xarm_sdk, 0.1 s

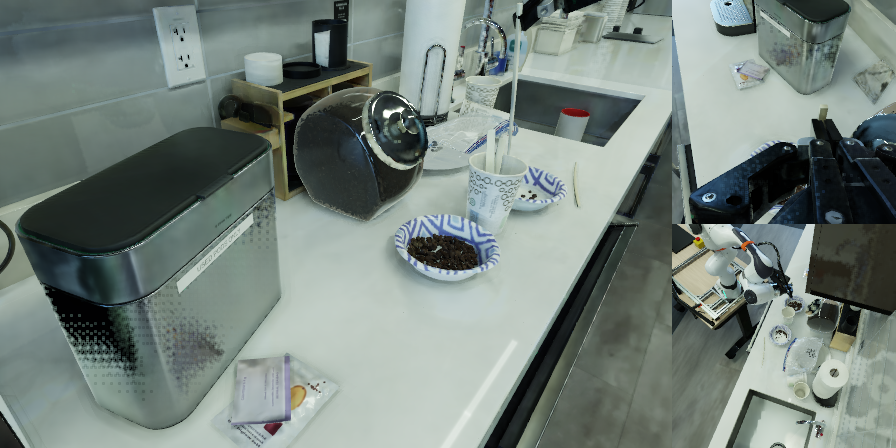R 493 101 327, -3 84 -55, 100 5 2, 4. Camera 78 571 401, 75 -38 -54, -45 -89 1
arm.set_servo_cartesian([492.8, 101.1, 327.0, 178.3, -56.9, 94.3])
arm.set_gripper_position(41)

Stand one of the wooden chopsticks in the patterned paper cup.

arm.set_servo_cartesian([496.9, 95.9, 269.5, 180.3, -56.2, 90.0])
arm.set_gripper_position(2)
